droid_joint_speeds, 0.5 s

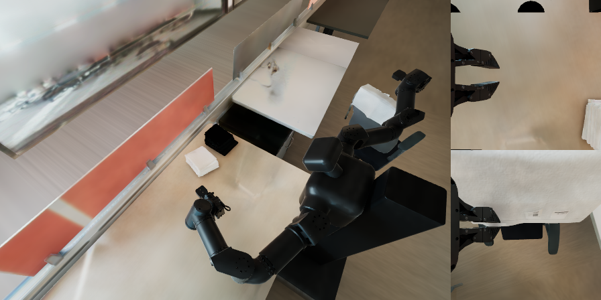R joints -92 -136 71 -58 18 39 87, -240 -899 329, -17 -34 -93, -43 -82 38, 9. L joints -107 72 -107 -99 153 78 59, 375 329 146, 0 -1 -100, -29 -96 1, 32. Camera 140 601 1268, 32 -48 -82, -83 -55 0

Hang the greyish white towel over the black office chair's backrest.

[0.00, 0.00, 0.00, 0.00, -0.01, -0.01, 0.00, 1.00, 0.00, 0.00, 0.00, 0.00, 0.00, 0.00, 0.00, 0.70]
